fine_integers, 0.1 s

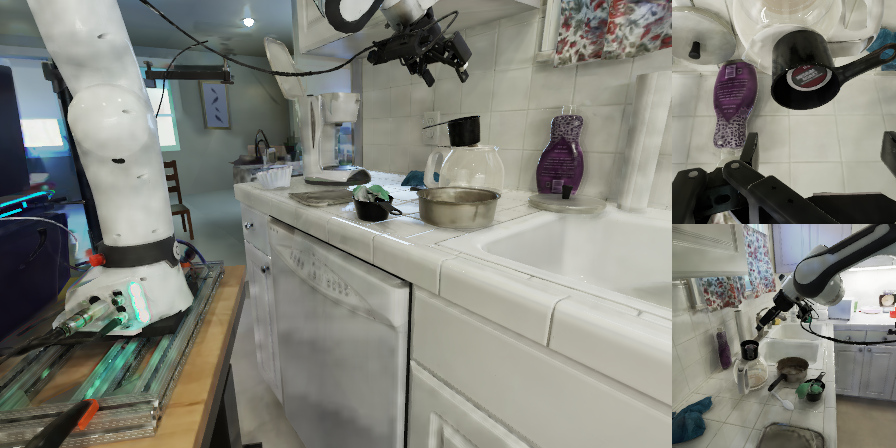R 637 162 286, 64 31 -70, -44 90 0, 83. Camera 270 -621 197, 12 95 -27, 99 -14 -3
63695,16191,28615,-5350,22933,2216,8284

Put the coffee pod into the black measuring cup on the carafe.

63580,16019,28516,-5465,23097,2237,8300
